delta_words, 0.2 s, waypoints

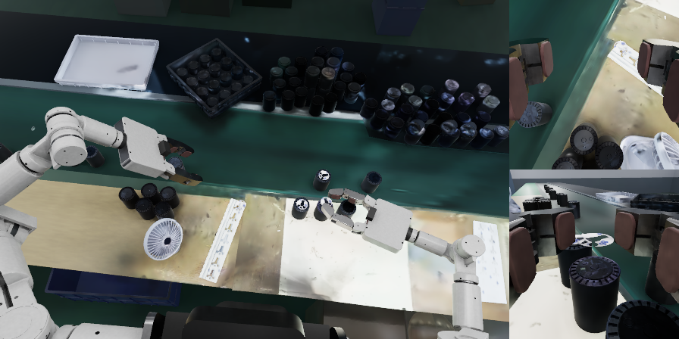R 274 1145 507, -88 9 47, 48 4 88, 41. L -195 1015 570, 54 82 19, 30 3 -95, 102. Camera 1278, 1 88 48, 100 -1 0

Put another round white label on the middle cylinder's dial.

R right 2 down 18 tipaway 0 close 1 L right 0 close 1
